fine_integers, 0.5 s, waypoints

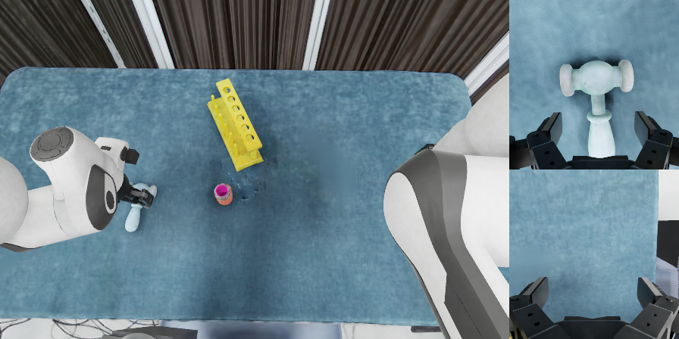R 324 -255 300, -1 -2 -100, -100 0 1, 85. L 362 326 49, 3 -3 -100, -11 -99 3, 70. Camera 137 -12 849, 39 5 -92, 9 -100 -2
32369,-25455,29985,22040,-22025,109,8497,36226,32649,4858,31042,-1647,482,7020

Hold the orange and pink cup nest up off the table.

32364,-25455,29979,22040,-22024,107,8500,36208,28848,8303,28245,-6665,3433,7007
